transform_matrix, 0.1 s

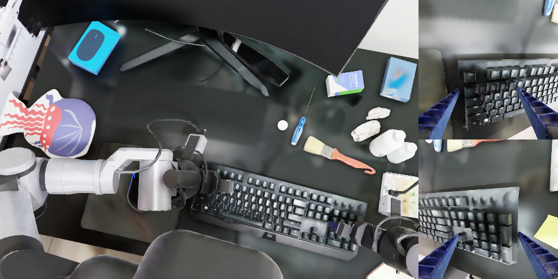R 273 -335 65, 25 39 -89, 0 -92 -40, 103. L 301 21 54, 26 -37 -89, 3 -92 39, 103. Camera 142 -13 1121, 24 6 -97, 26 -97 0
right matrix: 0.968 0.005 0.251 0.273 -0.096 -0.916 0.389 -0.335 0.232 -0.401 -0.886 0.065; gripper: 0.103
left matrix: 0.964 0.030 0.263 0.301 0.128 -0.922 -0.366 0.021 0.231 0.387 -0.893 0.054; gripper: 0.103

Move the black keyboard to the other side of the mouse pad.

right matrix: 0.970 0.029 0.241 0.261 -0.075 -0.908 0.411 -0.330 0.231 -0.417 -0.879 0.065
left matrix: 0.961 0.032 0.273 0.274 0.143 -0.908 -0.395 0.004 0.235 0.418 -0.877 0.059; gripper: 0.101
